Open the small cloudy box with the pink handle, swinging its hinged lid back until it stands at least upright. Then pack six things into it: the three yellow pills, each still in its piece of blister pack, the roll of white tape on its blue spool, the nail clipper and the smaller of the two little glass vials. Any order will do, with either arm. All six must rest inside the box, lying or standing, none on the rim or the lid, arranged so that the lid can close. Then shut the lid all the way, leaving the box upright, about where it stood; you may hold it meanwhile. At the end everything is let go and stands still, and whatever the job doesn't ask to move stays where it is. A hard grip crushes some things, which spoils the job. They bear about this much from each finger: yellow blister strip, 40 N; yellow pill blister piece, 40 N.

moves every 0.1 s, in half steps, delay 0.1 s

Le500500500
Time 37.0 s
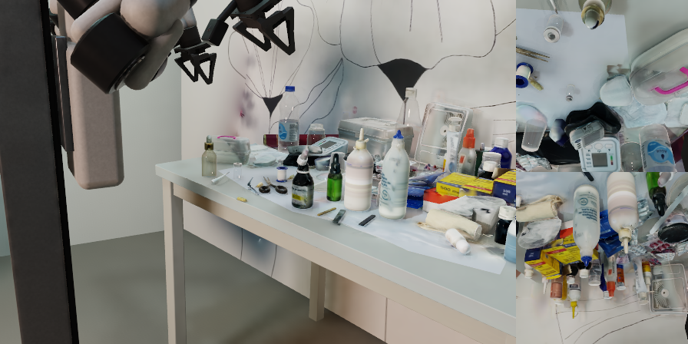C515 R509510498551582528456497590089e452509422 L462535600527596512450503587089e368500616

L504500498493496499500e501500502
L509500495488494499500e504498503
L515498494483492498500e505496504
L520496491476488497500e507496505
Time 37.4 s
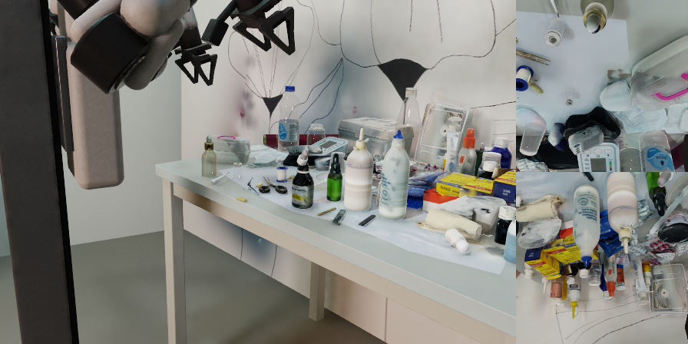C515 R509510498551582528456497590089e452509422 L463537600526596508448507585089e369500617

L526496493471484497500e509494509
L530494493469482496500e512492509
L536490494466480496500e512490509
L540484499463478495500e513488511
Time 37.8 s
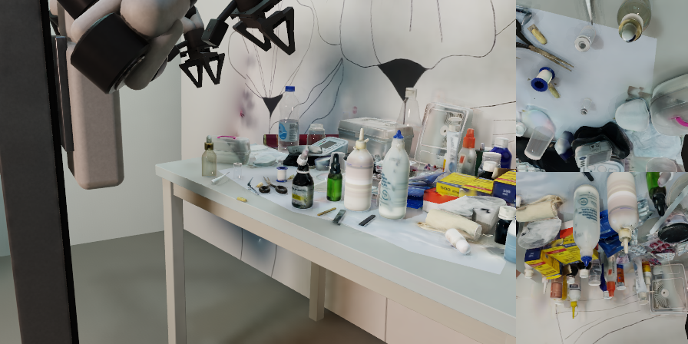C515 R509510498551582528456497590089e452509422 L468537598526596490438525575089e370499618

L544486501461474496500e513488511
L548484504460470494500e513486511
L550484509460468494500e513486511
L552482517460466494500e513484511
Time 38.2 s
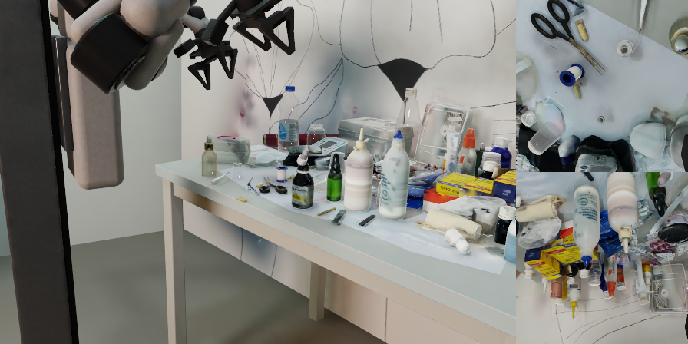C515 R509510498551582528456497590089e452509422 L476536598531590469426543552089e373496620

L555478527460462494500e513482511
L554484532460460497500e513482511
L552490538462458498500e512480509
L548498547465454498500e510480510
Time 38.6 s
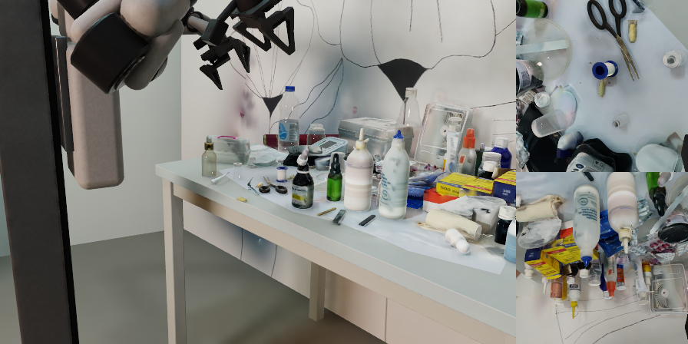C515 R509510498551582528456497590089e452509422 L486534604544578456418555516089e375493622

L543506550466452500500e509480509
L542496557470452498500e507480505
L537498560472452499500e509478504
L523526567476450506500e506476503
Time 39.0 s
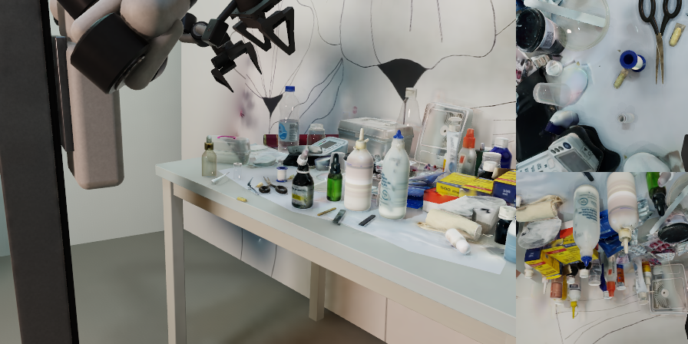C515 R509510498551582528456497590089e452509422 L493536614558568455419553475089e377490623

L509540563477450508500e505478502
L504534566481452508500e504476500
L499530566487452509500e504480498
L487538561489454513500e503480496
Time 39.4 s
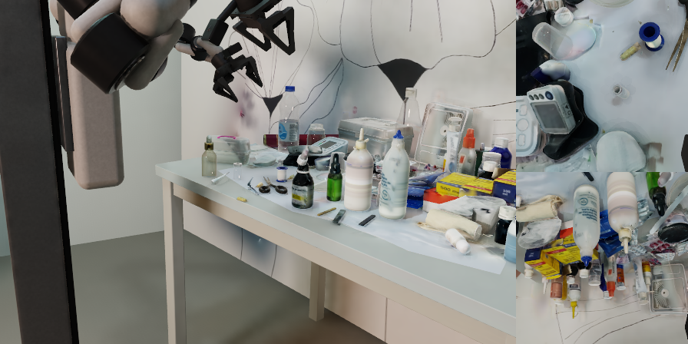C515 R509510498551582528456497590089e452509422 L493546626566567466429540442089e378486623

L469554553490456515500e502480495
L466550550492460515500e501480493
L467536549498462513500e500482491
L459540542499464514500e500482491
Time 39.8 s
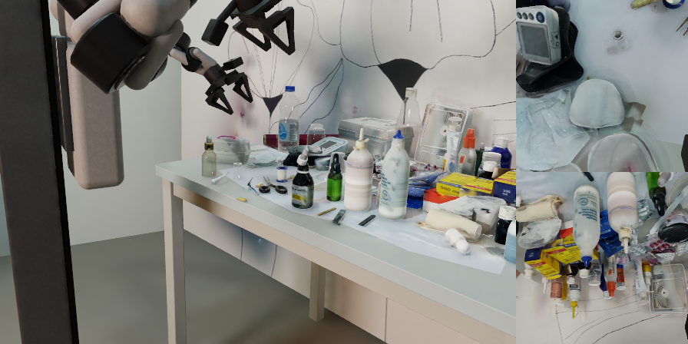C515 R509510498551582528456497590089e452509422 L487557633565572477442528424089e378482622

L449550536499468519500e499484489
L454538532500472516500e499486489
L452534528501474515500e499484489
L451534524501478515500e500486487
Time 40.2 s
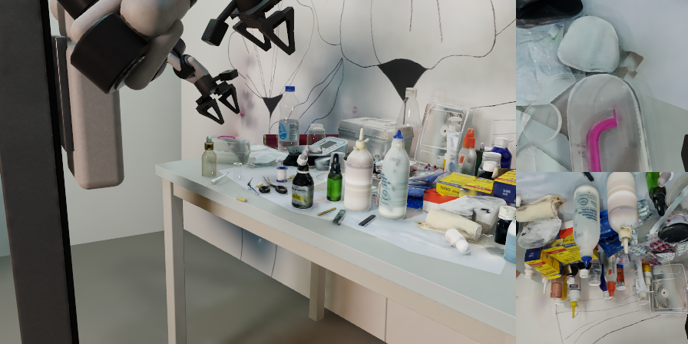C515 R509510498551582528456497590089e452509422 L475569638558581489457519412089e378479622

L459522522504482512500e501488488
L467516520503484510500e501488488
L475512516504488507500e502492490
L487504514504492503500e502494490
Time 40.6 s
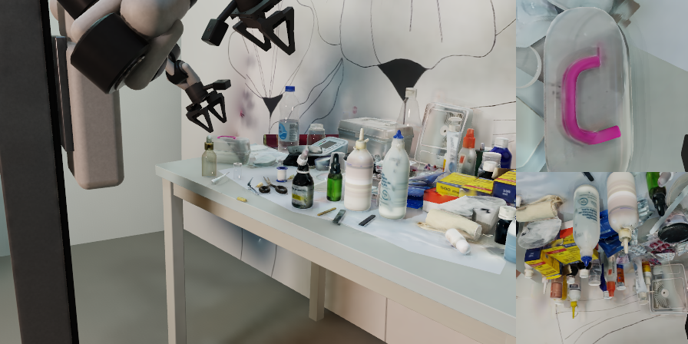C515 R509510498551582528456497590089e452509422 L468573640553585495464517408089e377478621

L494502510e502496492
L501496511
L505494509
L501498506
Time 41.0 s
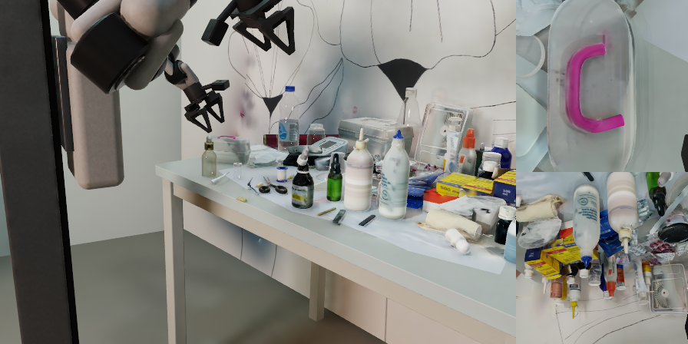C515 R509510498551582528456497590089e452509422 L468573641553585496466517408089e377477621

L498502505
L498502505
hold
hold
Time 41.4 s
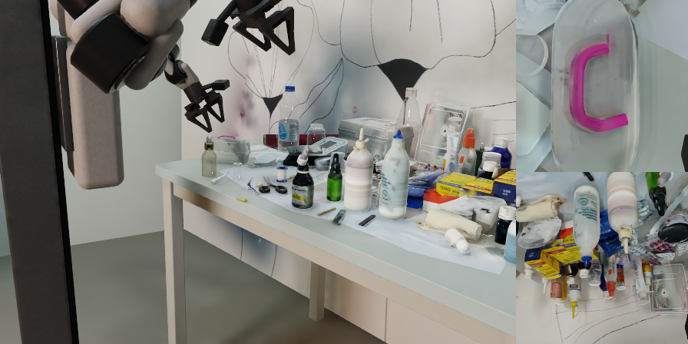C515 R509510498551582528456497590089e452509422 L468573641553585497466517407089e377479621

hold
L513526502
L526550502
L530558493
L524560485
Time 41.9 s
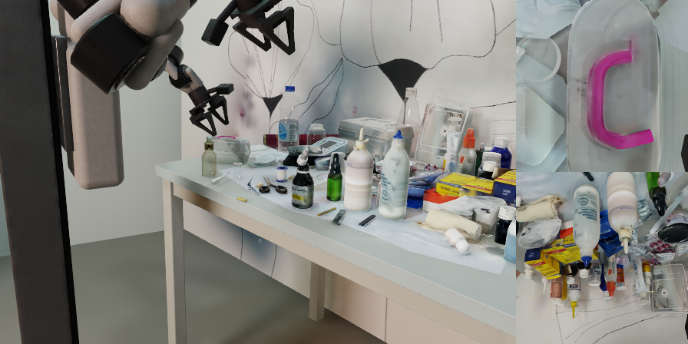C515 R509510498551582528456497590089e452509422 L472579643553585499467520408089e378486622

L518544488496500500494
L518530491496500500494
L509516491496502502489
L502508495498502501489
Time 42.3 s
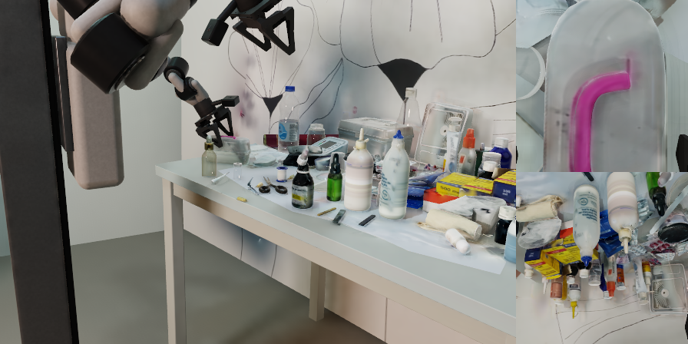C515 R509510498551582528456497590089e452509422 L475585642553585499467519407080e379495622

L497504495498502501489
L497502495498502501489
L497502495498502501489
L497502495498500501489
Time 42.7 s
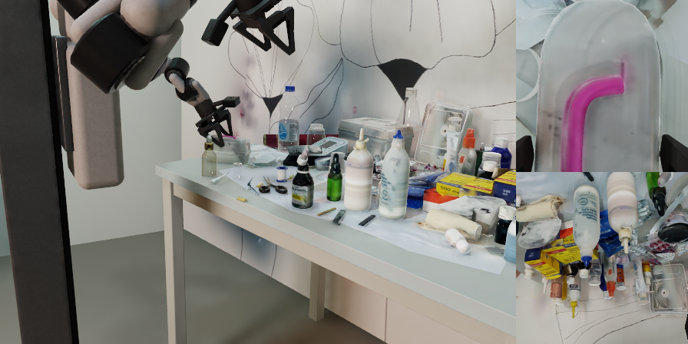C515 R509510498551582528456497590089e452509422 L475585642553585498467519407062e379496622

L498504496496500502492
L498506496494500501494
L499502498480500506494
L501500502470500512505
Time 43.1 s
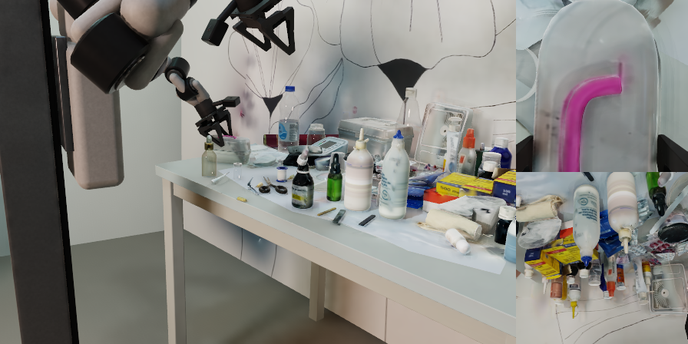C515 R509510498551582528456497590089e452509422 L475585642552585496466516407062e380497622

L502496499462500514500
L501496497462498514500
L501498497460498515500
L502498499460498515500
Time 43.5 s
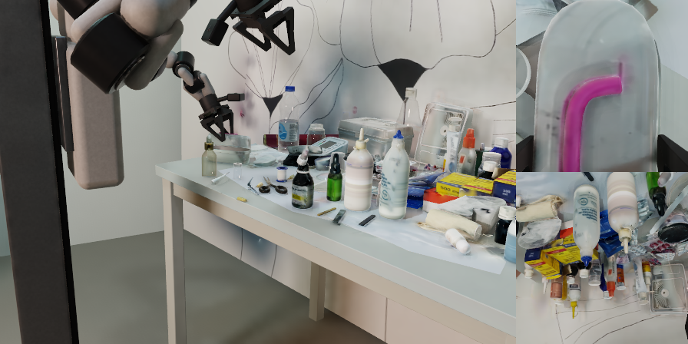C515 R509510498551582528456497590089e452509422 L476583644544586472466487407061e384500622

L504500498460500515500
L504500498460500515500
L504502498458500516500
L506502499460500515500
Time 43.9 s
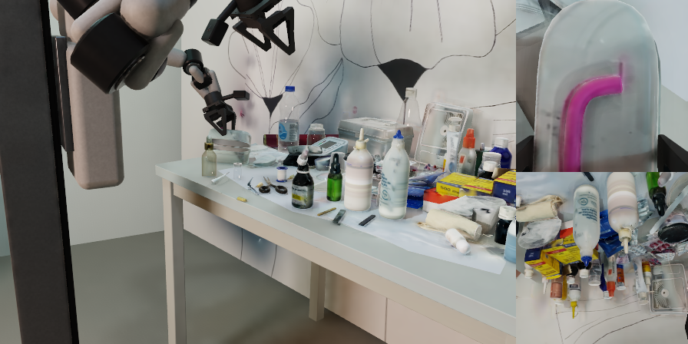C515 R509510498551582528456497590089e452509422 L476581646535579450468460414061e392505622

L506500494475498509520
L504500491491500505520
L500496496498500501514
L501490502
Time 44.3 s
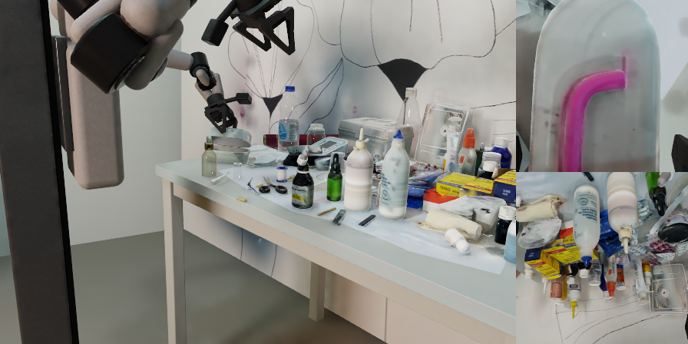C515 R509510498551582528456497590089e452509422 L476582646532575442471449419080e397507622

L495478512515500494500
L489464522530500488500
L485466524541498487496
L482480517542498489500
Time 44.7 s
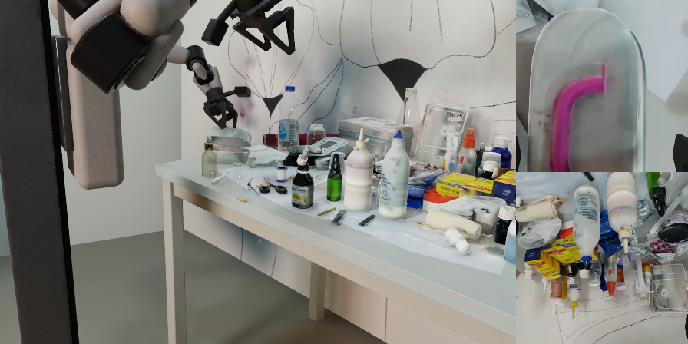C515 R509510498551582528456497590089e452509422 L476576648538581455468466412079e391502623

L483488502537500489494
L486490499537500489500
L486490499539498488495
L488490495536500487500
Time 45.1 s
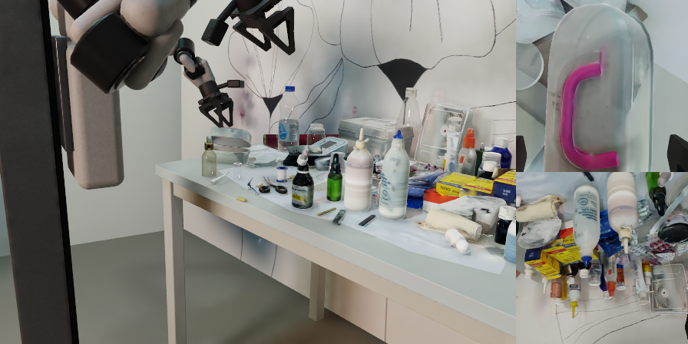C515 R509510498551582528456497590089e452509422 L474573647546586477466494406072e382492623

L487494493537500489500
L490496494537498489500
L493496490536498487500
L491498491538500486500
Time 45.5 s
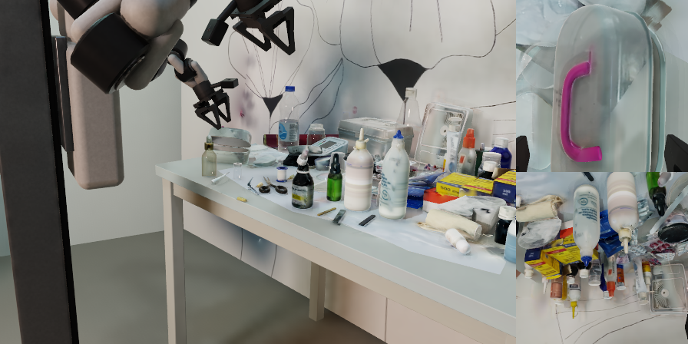C515 R509510498551582528456497590089e452509422 L473572645553585500467520408071e378483622

L491498491538500486495
L493500490536500487495
L494502489535500488500
L494504489530500488500
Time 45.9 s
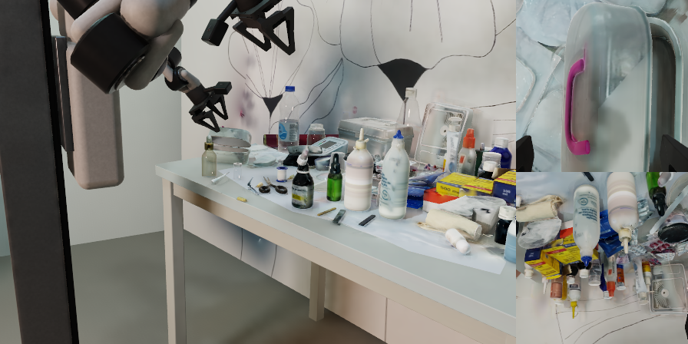C515 R509510498551582528456497590089e452509422 L472572643561576521470547417066e377482621

L494504492523500492500
L493504495521498493500
L494502494525498491500
L494506489525500491500
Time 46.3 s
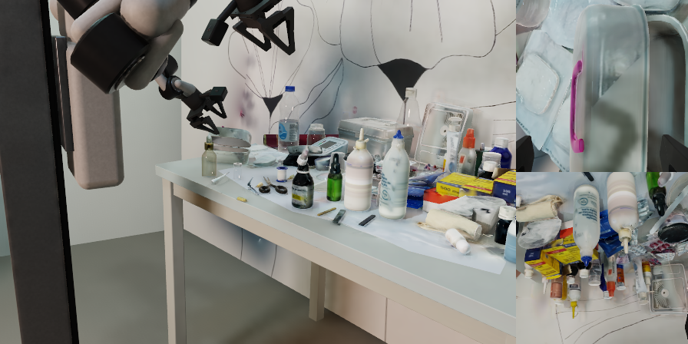C515 R509510498551582528456497590089e452509422 L471572642565569532473561425066e376484621

L496508488513500495500
L499504494
L503496501
L503496501
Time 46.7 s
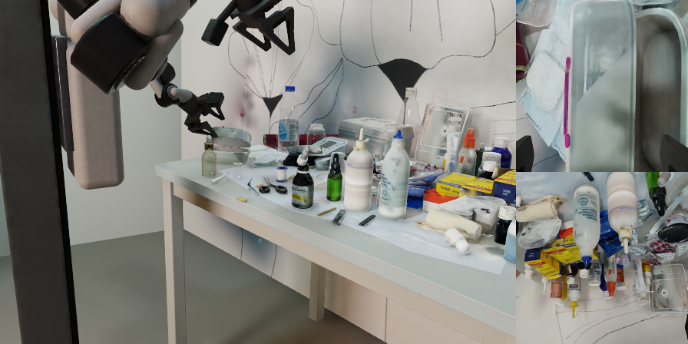C515 R509510498551582528456497590089e452509422 L470574641567564538475567430066e376487621

L503496501
L503496501
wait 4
L510514502
L522526504
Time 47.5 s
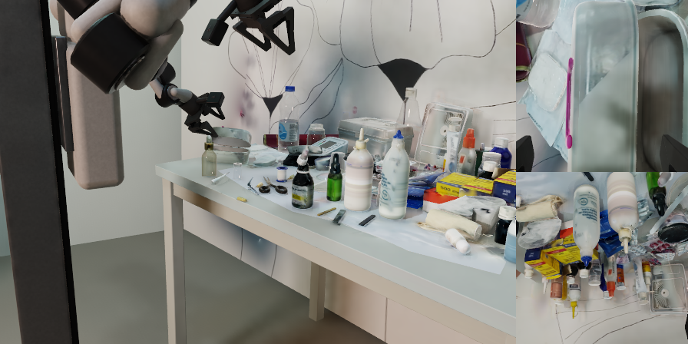C515 R509510498551582528456497590089e452509422 L471574641567563538475568431066e376489621

L523530506497500499494
L514530506496500502494
L507518505496500502489
L503508501498500501489
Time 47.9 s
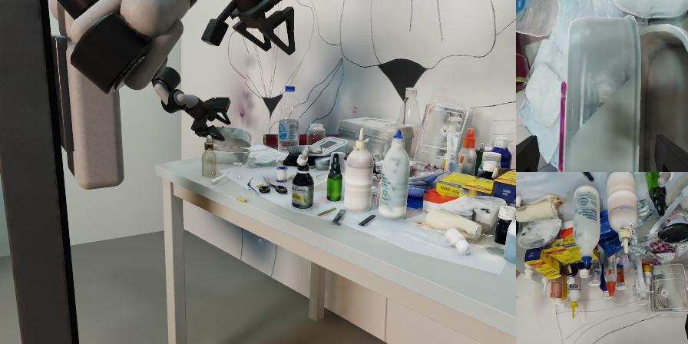C515 R509510498551582528456497590089e452509422 L475577642568563538476568431057e377495621

L497504499499500503489
L497504499499500503489
L498506501496500502489
L498510501495500503489
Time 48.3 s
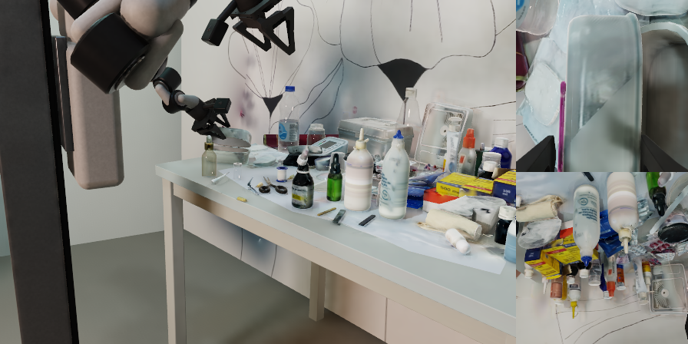C515 R509510498551582528456497590089e452509422 L475578642567563538476568431041e377496621

L503504505483500507492
L503500510471500509494
L503500510462502514494
L501498511462502514494
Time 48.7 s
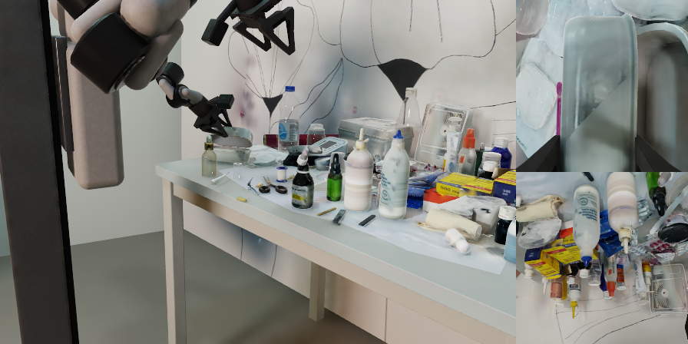C515 R509510498551582528456497590089e452509422 L477577645564572528472555421036e378493622

L501500511462500514505
L502502508462500514500
L502504512463500515500
L504504512460500515500
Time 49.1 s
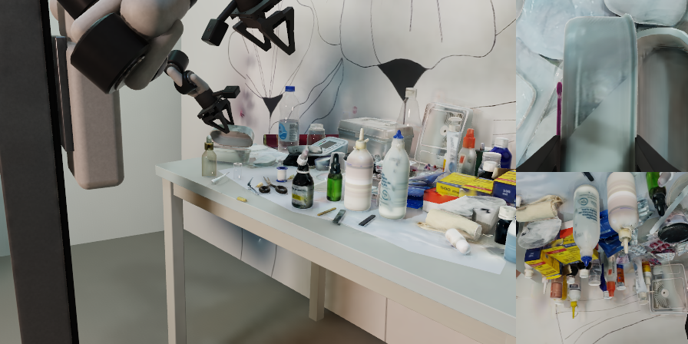C515 R509510498551582528456497590089e452509422 L478576648557582508467532411036e379492622

L503506510460498515500
L503508510462498514500
L502510508462500514500
L504510507462500514500
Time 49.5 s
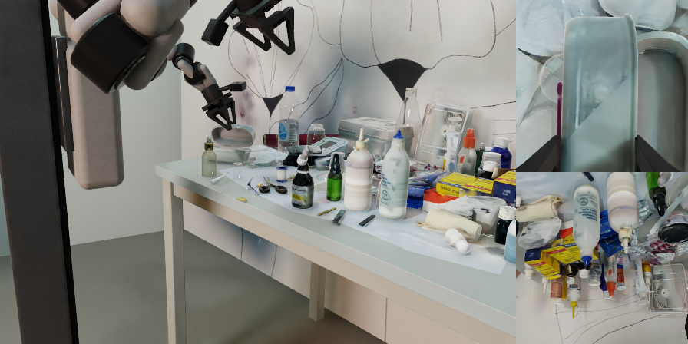C515 R509510498551582528456497590089e452509422 L479576652549586487466505406036e384497623

L504512507460500515500
L504514507460500515500
L506516506462500514500
L506516506463500515500
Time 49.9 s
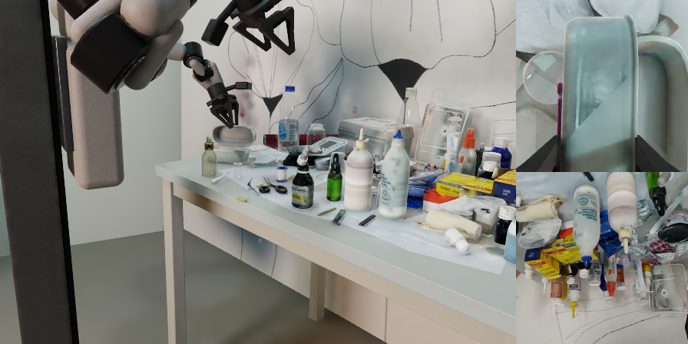C515 R509510498551582528456497590089e452509422 L480576655541584465466478409036e394504622

L506518506463500515500
L506518503462498514500
L509508495477500508524
L511496487491502500524
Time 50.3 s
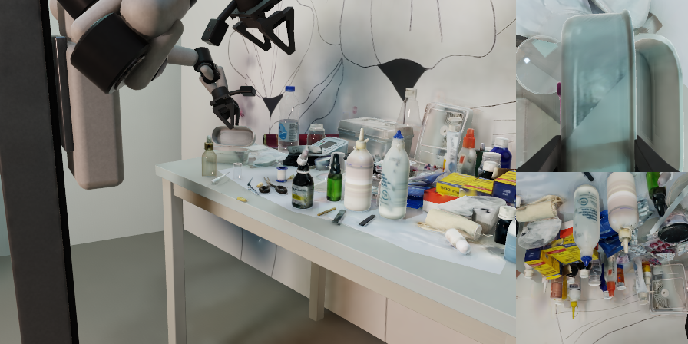C515 R509510498551582528456497590089e452509422 L479580658534578448472455415043e406507621

L509490491499504498520
L503490501499502498506e505484502
L498488508e506480503
L497480515
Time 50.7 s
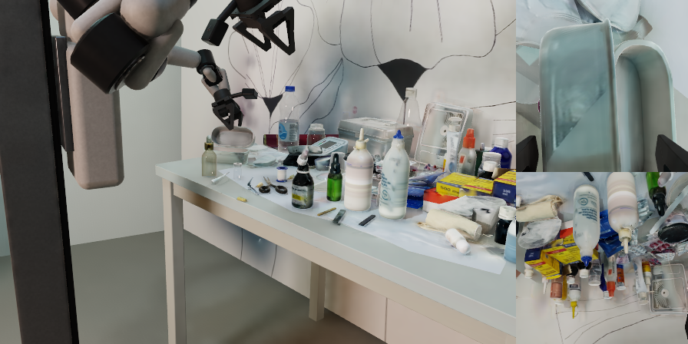C515 R509510498551582528456497590089e452509422 L480580657533577446471454416061e408506621

L494460514508504498500
L486446512513510500500
L484448504525514500494
L486462491533514503494
